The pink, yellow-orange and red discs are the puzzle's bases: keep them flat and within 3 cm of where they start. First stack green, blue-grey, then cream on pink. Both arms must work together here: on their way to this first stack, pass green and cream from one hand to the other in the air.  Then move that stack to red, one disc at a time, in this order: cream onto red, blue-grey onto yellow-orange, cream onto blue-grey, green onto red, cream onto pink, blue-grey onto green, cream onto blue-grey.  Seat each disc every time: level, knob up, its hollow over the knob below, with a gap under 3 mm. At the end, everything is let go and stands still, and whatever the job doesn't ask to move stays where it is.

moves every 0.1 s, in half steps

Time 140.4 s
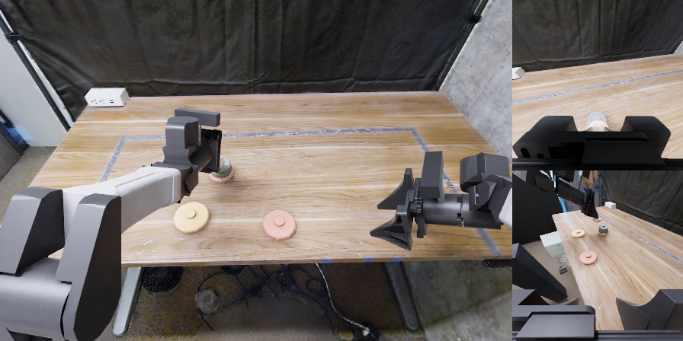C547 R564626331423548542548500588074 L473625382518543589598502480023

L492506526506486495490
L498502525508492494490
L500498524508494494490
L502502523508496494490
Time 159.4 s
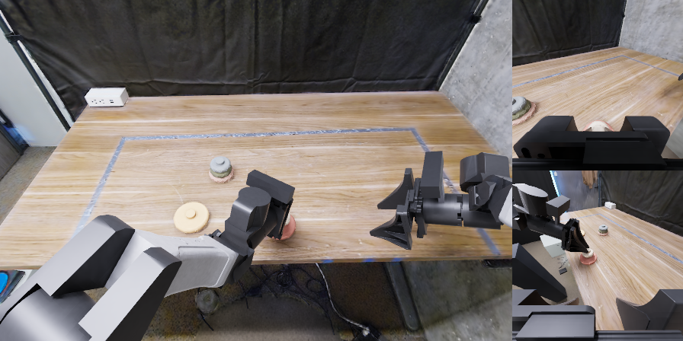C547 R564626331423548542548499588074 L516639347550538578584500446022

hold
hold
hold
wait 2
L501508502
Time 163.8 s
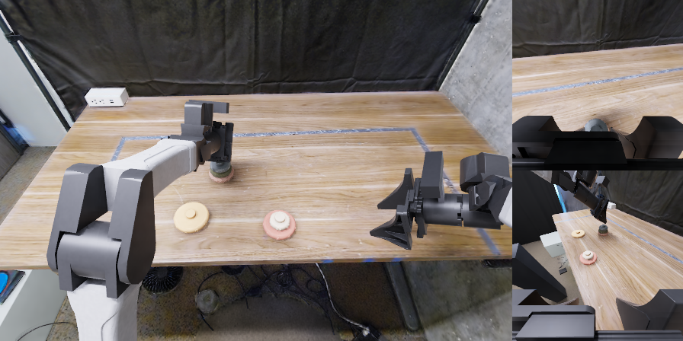C547 R564626331423548542548499588074 L476633393515557581598499482049

L490532502
L492534501
L492536501
L491538500
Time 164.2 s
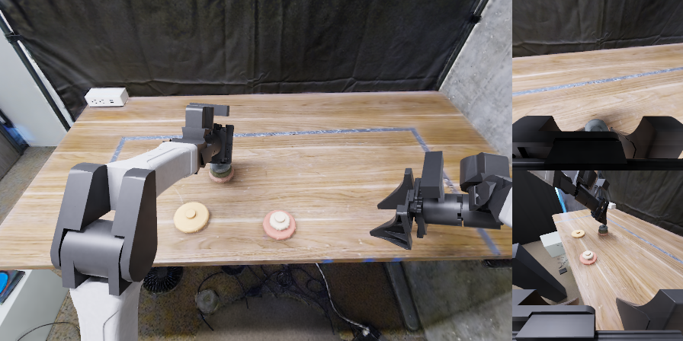C547 R564626331423548542548499588074 L476635394515557581598499482049

L493536499
L492530497
L493522499
L493518499
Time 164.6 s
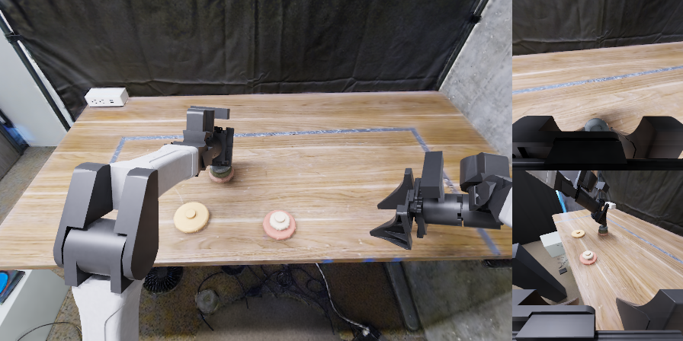C547 R564626331423548542548499588074 L475637394515557581598499483049

L493518499
L492518497
L492518497
L494518496
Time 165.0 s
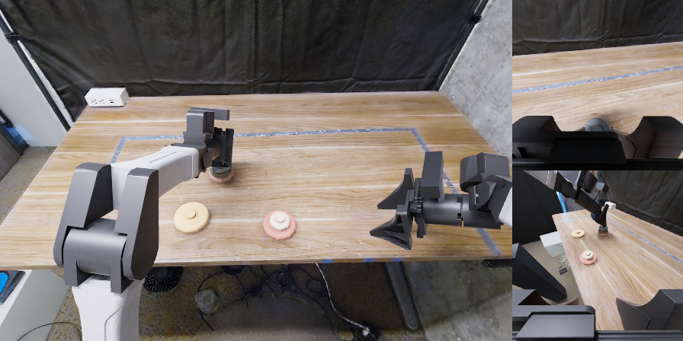C547 R564626331423548542548499588074 L475638394514557581599500483049

L495512498
L497506499
L498498501
L501496502
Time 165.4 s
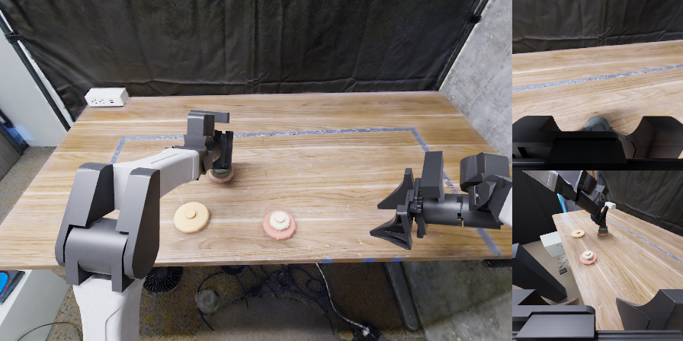C547 R564626331423548542548499588074 L475639394513557581599500484049

hold
hold
L499494503502500499460
L500490504502500499460
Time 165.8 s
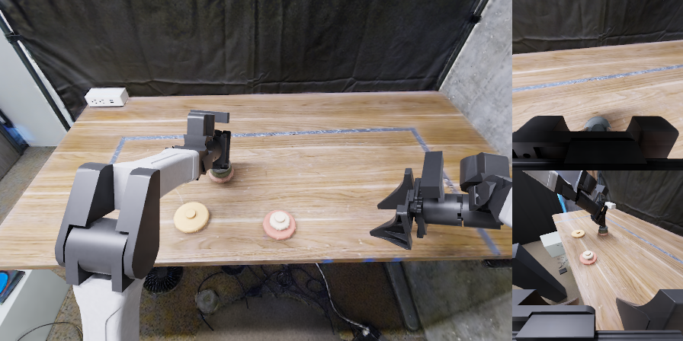C547 R564626331423548542548499588074 L475639394513557581599501484029

L501486506504500498465
L501482508504500498478
L501468508508500499478
L501454508510500498478
L501420508516500497490
L502386510523500496490
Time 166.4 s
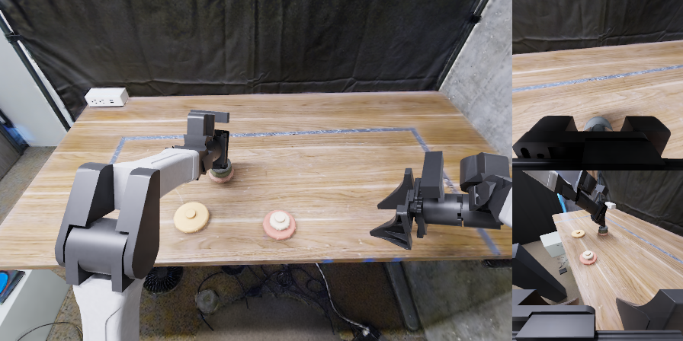C547 R564626331423548542548499588074 L474639394513557581599501484023

L493374484524500496490
L486368458526498495490
L485388456523498496490
L481418452518496496490
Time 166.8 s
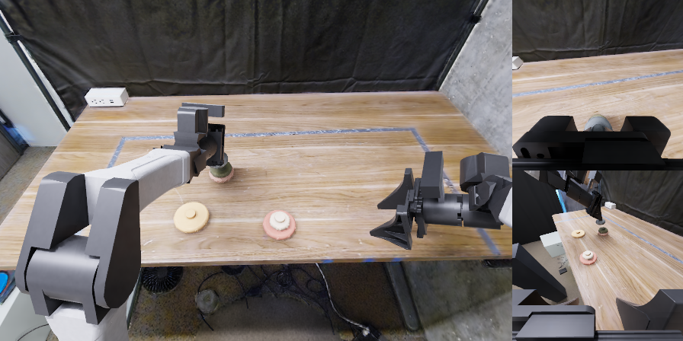C547 R564626331423548542548499588074 L473627388513551585599501484023

L474448446512496497490
L467470427505494498490
L464470424505494498490
L467458427510494498490
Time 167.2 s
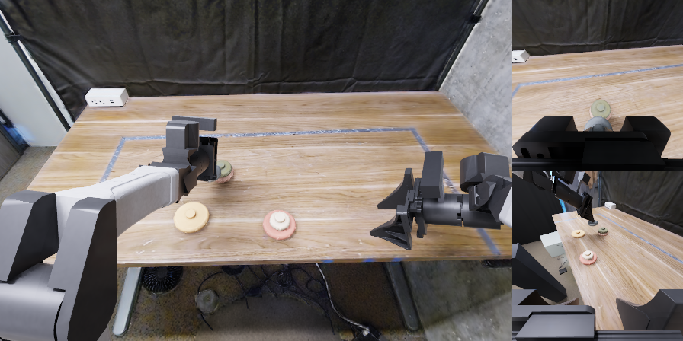C547 R564626331423548542548499588074 L469629375511554583599501486023

L469450431512494497490
L469452431514494496490
L469456431512494497490
L468464429510494498490
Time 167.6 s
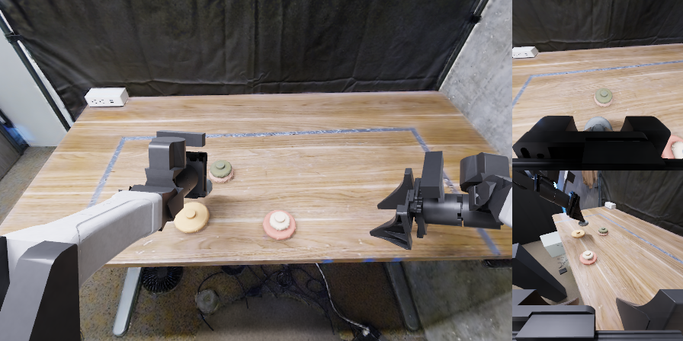C547 R564626331423548542548499588074 L464628361509554584599501489023

L470474428510494498490
L472482432508494499490
L473486440508494499490
L483480466508496499490
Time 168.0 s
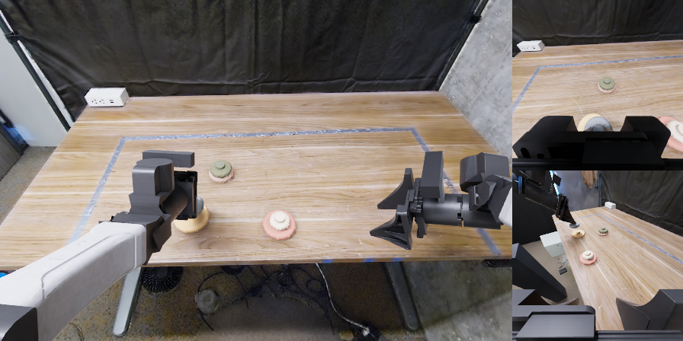C547 R564626331423548542548499588074 L460630349507555583600501491023

L486488484510498498490
L491494495510498498490
L490502493510498498490
L493502494510498498490
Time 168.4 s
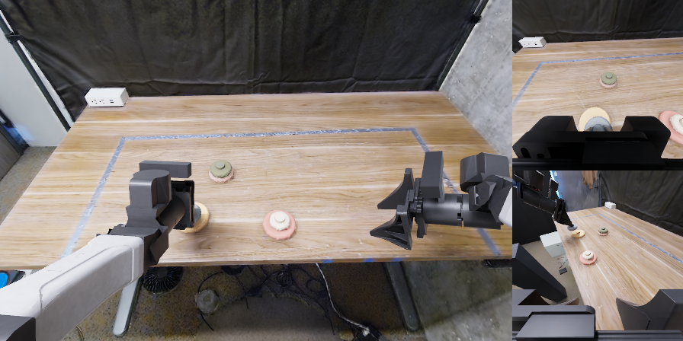C547 R564626331423548542548499588074 L459634346506555583600501492023

L494494501510498498490
L495488509512498497490
L497488512512500497490
L498494514510500498490
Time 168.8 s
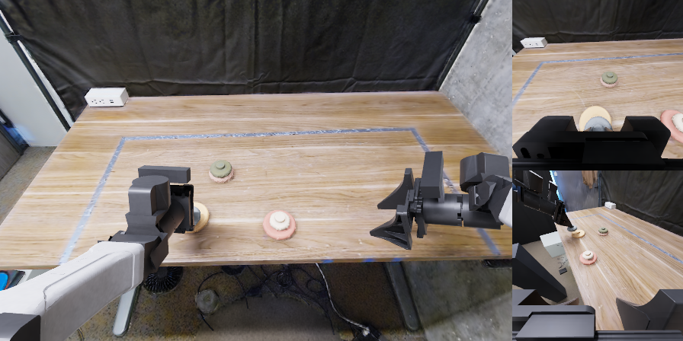C547 R564626331423548542548499588074 L458635346506553585600501493023

L499502512506500499490
L500502509
L499496507
L499490507506500499490
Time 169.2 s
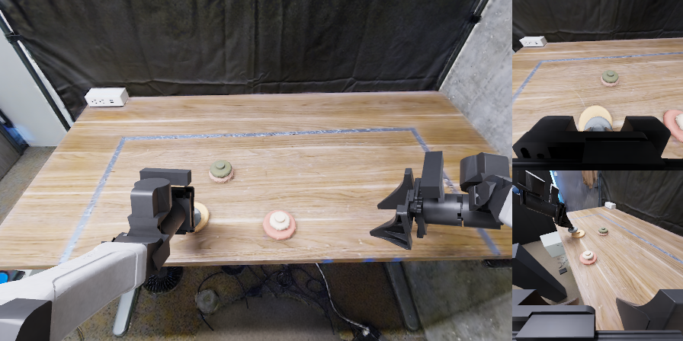C547 R564626331423548542548499588074 L458637346506553585600501493023

L499488507506500499490
L498488505
L500490504
L499492503
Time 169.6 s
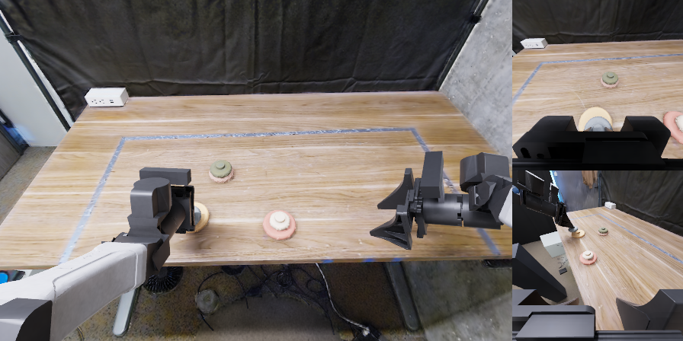C547 R564626331423548542548499588074 L458637347506552585600501493023

L499494503
L498494501
L498496501
L498496501
L500496500
L500496500
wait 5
L499500512
L496502521499498498490
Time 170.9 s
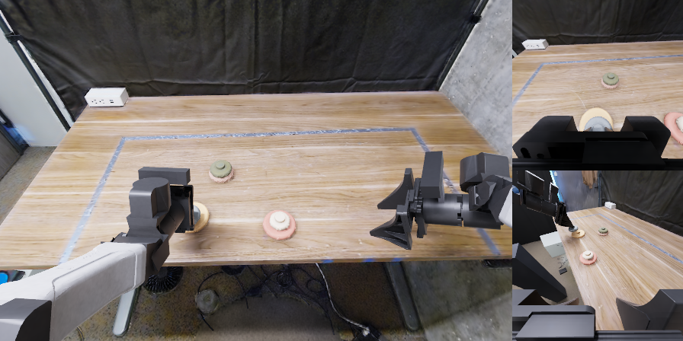C547 R564626331423548542548499588074 L458637347505551586600501493023

L499502522
L500504529
L501504532
L500504535497500499490
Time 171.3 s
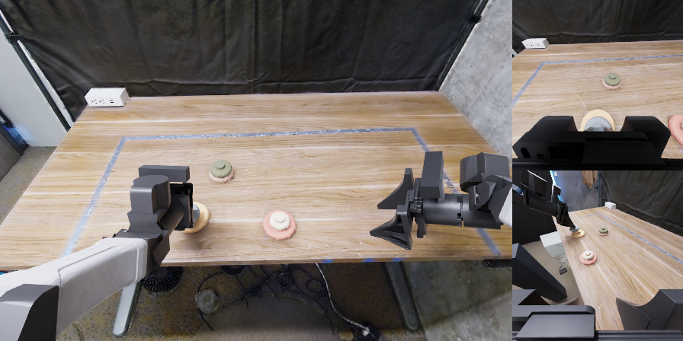C547 R564626331423548542548499588074 L457638349505552585600501494023

L499504533
L501506528
L501514522496500500490
L501520517494500501490
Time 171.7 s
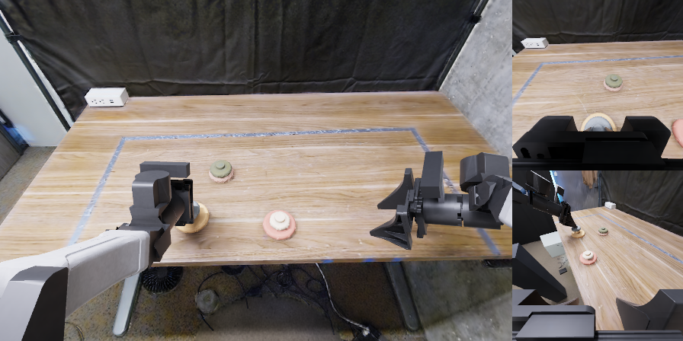C547 R564626331423548542548499588074 L457638352504553585600501494023

L503516516
L502508514
L501504513
L501502513
L501502513
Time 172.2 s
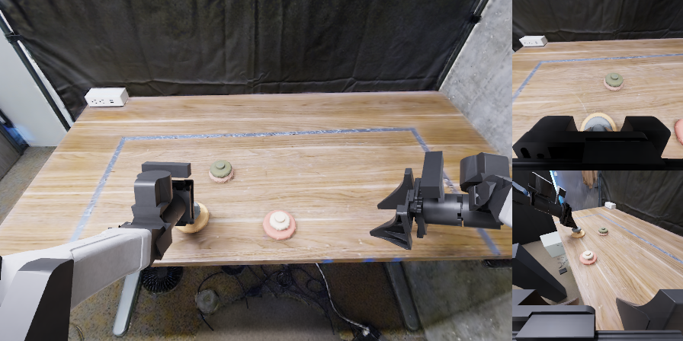C547 R564626331423548542548499588074 L457639353504554584600501494023

L503504512
L502504510
L502506504
L502504499
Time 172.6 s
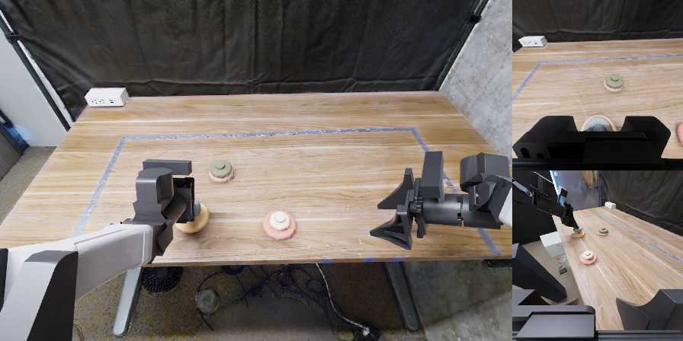C547 R564626331423548542548499588074 L457640354504554584600501494023

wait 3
L501510497496500500490
L500518496
L499526494493500499490
L500530491491500500490
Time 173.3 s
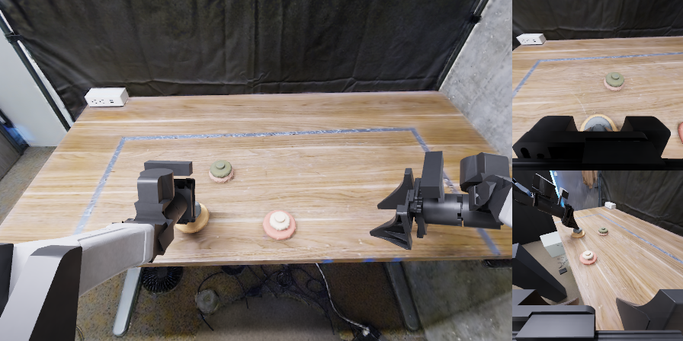C547 R564626331423548542548499588074 L457642354504555583600501494023

L501524493493500499490
L499516494
L499518494
L501520493
L500510496496500500527
L500502496499500498527
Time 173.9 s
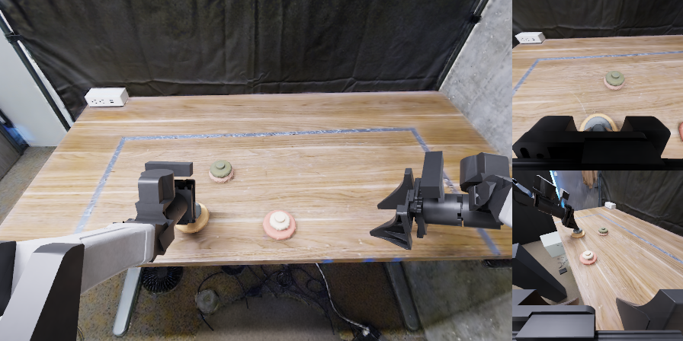C547 R564626331423548542548499588074 L457642354504556583600501494033

L501486497504500498526
L501472497506500499506
L500434500517500499500
L501400502528500499500
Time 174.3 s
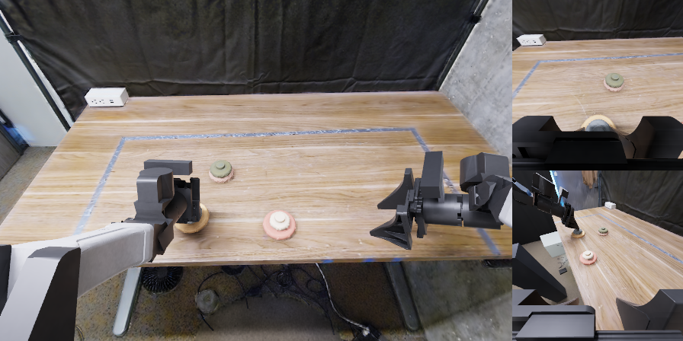C547 R564626331423548542548499588074 L457638355505553585600501494049

L528400499525506498500
L558424492516514497500
L566460486506516499500
L581486479496520500492
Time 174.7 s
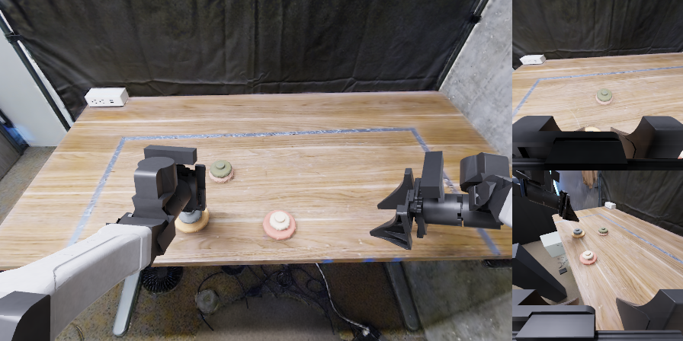C547 R564626331423548542548499588074 L465626355511544589599501487046

L579496476492518501492
L585496475491520500500
L562496481494514501500
L559500480494514501500
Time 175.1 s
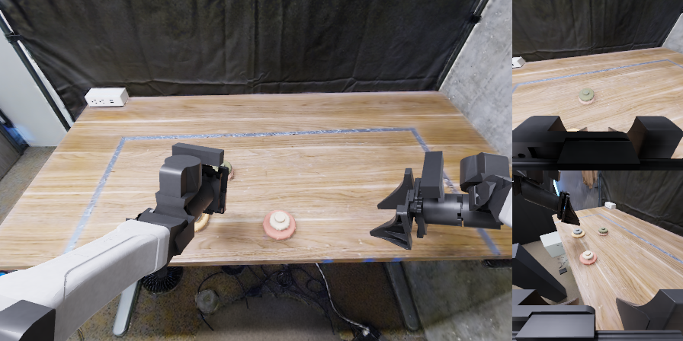C547 R564626331423548542548499588074 L478625353521546586597501475040

L565506480492514501500
L578508478489518500500
L565510480489514500500
L564516480487514501500
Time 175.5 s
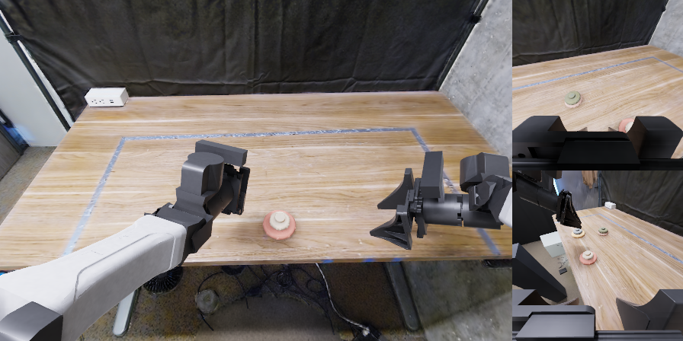C547 R564626331423548542548499588074 L490624351529547583594502466040

L566520477486516502500
L579520476486518502500
L565518478487516501500
L564520476488514503500
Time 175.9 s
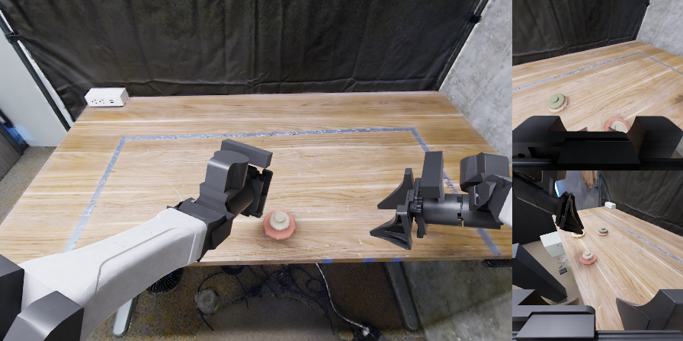C547 R564626331423548542548499588074 L501625349536550579590502457040

L566522477486516504500
L578524478486518504500
L576544479486518504500
L560558482488514503500
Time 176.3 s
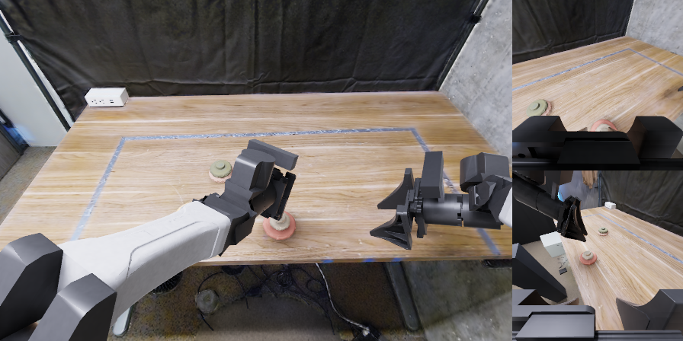C547 R564626331423548542548499588074 L513627348542554573586502449040

L535558484488510503500
L518552492494506501500
L511538500
L509534500
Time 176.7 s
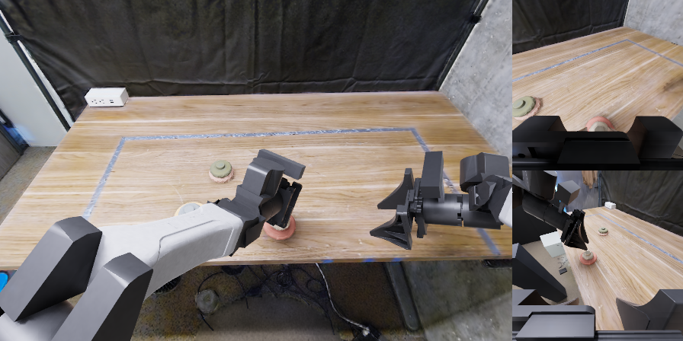C547 R564626331423548542548499588074 L516634347543557570585502447040

L505540498
L501540493
L501536493
L501532493
